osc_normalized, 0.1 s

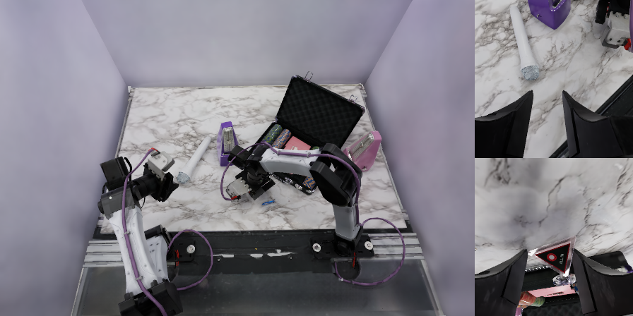R 255 -43 15, 10 -1 -100, 79 60 7, 60. L 185 263 179, 63 -57 -53, -67 -74 0, 39. Camera -171 60 941, 50 -1 -87, -2 -100 0

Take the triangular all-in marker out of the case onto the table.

[-0.014, 0.019, 0.063, 0.000, 0.000, 0.000, -0.06, 0.000, 0.000, 0.000, 0.000, 0.000, 0.000, 0.05]
